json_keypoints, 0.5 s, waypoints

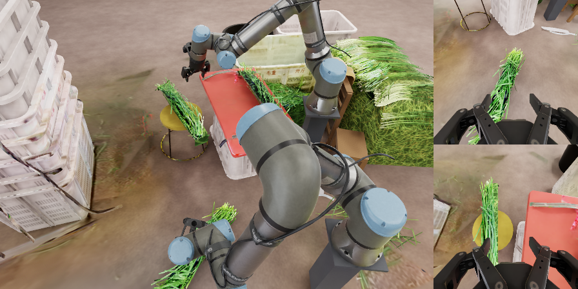R 658 -447 487, 20 -30 -93, -84 -54 0, 88. L 530 334 249, -6 -50 -87, -99 12 0, 88. Camera 406 787 1291, 8 -69 -72, -99 -11 0
{"right": {"points": [634.6, -411.0, 599.3, 703.5, -418.1, 487.4, 613.2, -476.8, 487.4]}, "left": {"points": [537.3, 393.6, 352.8, 476.8, 340.3, 248.9, 583.7, 327.6, 248.9]}}

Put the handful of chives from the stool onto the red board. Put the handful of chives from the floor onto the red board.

{"right": {"points": [728.8, -376.3, 482.1, 801.9, -389.5, 373.6, 712.5, -449.4, 374.0]}, "left": {"points": [584.1, 361.8, 228.2, 512.3, 339.2, 120.3, 608.3, 290.7, 120.3]}}
